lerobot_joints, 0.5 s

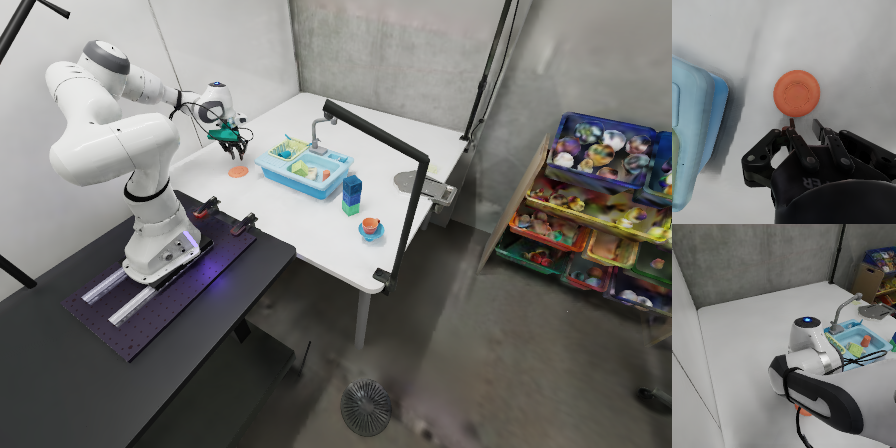R joints 75 72 -52 -95 72 128 -30, 557 318 55, 0 1 -100, -39 92 1, 37. Camera -265 -733 848, 60 36 -71, 51 -86 -1
{"j1.pos": 75.2, "j2.pos": 72.4, "j3.pos": -51.5, "j4.pos": -95.1, "j5.pos": 71.5, "j6.pos": 127.9, "j7.pos": -29.6, "grip.pos": 43}

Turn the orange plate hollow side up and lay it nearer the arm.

{"j1.pos": 72.7, "j2.pos": 76.0, "j3.pos": -49.6, "j4.pos": -91.8, "j5.pos": 72.7, "j6.pos": 129.3, "j7.pos": -29.9, "grip.pos": 43}
